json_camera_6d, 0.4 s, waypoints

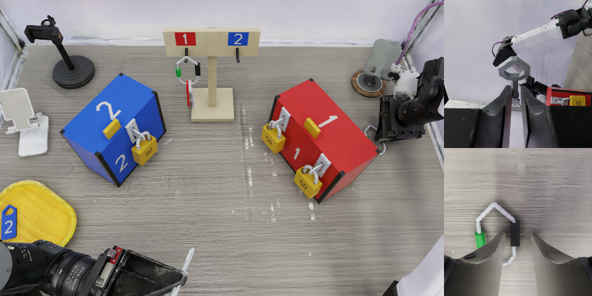R 412 -31 829, -4 8 100, 100 -2 4, 31. L -61 168 411, 94 24 -25, 9 51 85, 10. Camera 720, 2 -48 -88
{"right": {"position": [0.412, -0.031, 0.829], "rotation": [-0.022, -0.996, 0.084, 0.999, -0.019, 0.039], "gripper": 0.031}, "left": {"position": [-0.061, 0.168, 0.411], "rotation": [-0.335, 0.824, -0.458, 0.095, 0.513, 0.853], "gripper": 0.010}}

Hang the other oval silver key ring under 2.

{"right": {"position": [0.412, -0.031, 0.829], "rotation": [-0.018, -0.996, 0.083, 0.999, -0.015, 0.038], "gripper": 0.000}, "left": {"position": [-0.061, 0.168, 0.411], "rotation": [-0.335, 0.823, -0.458, 0.094, 0.513, 0.853], "gripper": 0.000}}
